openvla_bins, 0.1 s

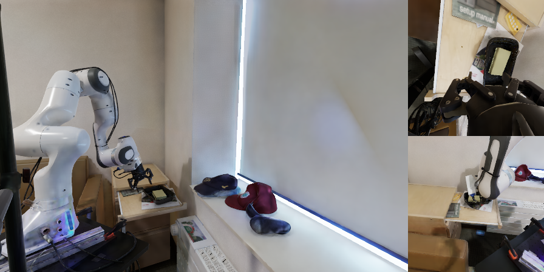R -368 322 1241, 23 91 34, 72 -39 56, 84. Camera 543, 2 -99 -13

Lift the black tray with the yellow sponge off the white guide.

131 134 130 128 129 128 129
